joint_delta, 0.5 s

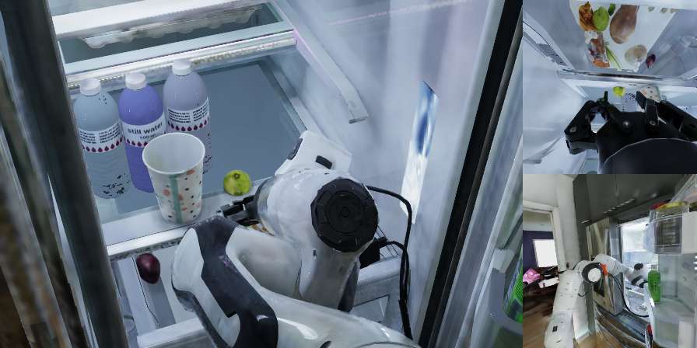R joints -21 18 15 -104 23 170 -36, 796 -102 251, 76 3 -65, -10 99 -6, 66. Camera 116 82 950, 71 -19 -68, -27 -96 -1

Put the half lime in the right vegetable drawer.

R470539543549534483457499
